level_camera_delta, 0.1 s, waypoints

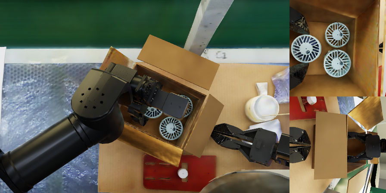R 165 835 21, -84 45 31, 37 5 93, 0. L 6 860 90, 23 97 -11, -42 -1 -91, 65. Camera 891, -2 99 14, 100 2 0

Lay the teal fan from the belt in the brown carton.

R500500500500500500500 L501509499500500499485
